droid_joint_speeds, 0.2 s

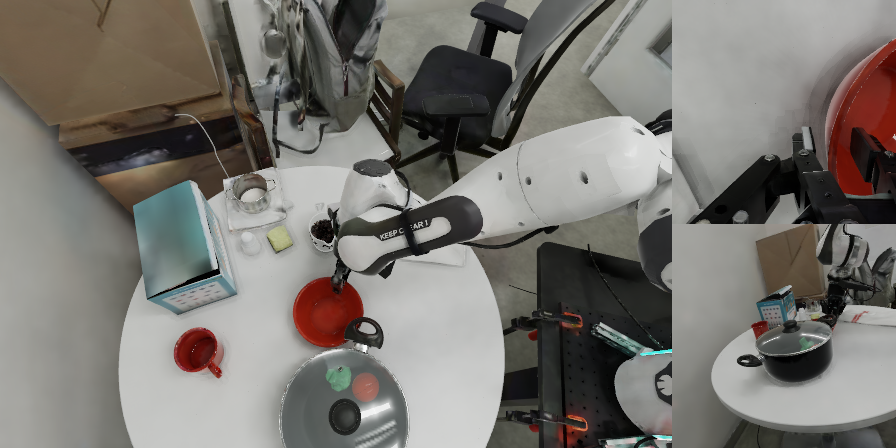R joints -21 50 8 -96 24 142 -24, 656 -89 46, 7 37 -93, 16 91 37, 33. Camera 602 178 888, 11 -45 -89, -97 -24 0

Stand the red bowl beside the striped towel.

[0.00, 0.02, 0.00, 0.03, 0.00, 0.01, -0.01, 1.00]
